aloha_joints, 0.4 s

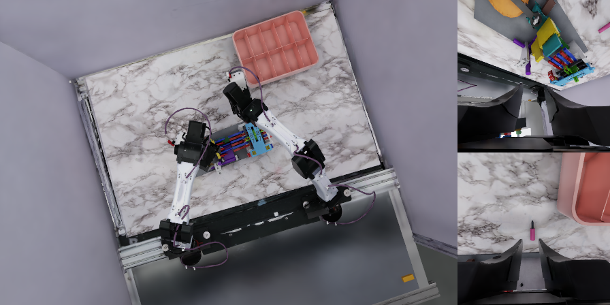R joints 29 132 113 -42 13 21, 484 -69 68, 52 3 -86, 6 -100 0, 34. L joints -27 108 105 -83 11 -72, 291 91 181, -3 -17 -98, 71 -70 10, 44. Camera 228 49 1462, 5 -1 -100, -29 -96 0
[-0.466, 1.891, 1.827, -1.451, 0.185, -1.254, 0.50, 0.501, 2.306, 1.978, -0.730, 0.232, 0.366, 0.38]

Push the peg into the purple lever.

[-0.455, 1.918, 1.788, -1.491, 0.266, -1.310, 0.50, 0.503, 2.316, 1.985, -0.737, 0.231, 0.369, 0.38]
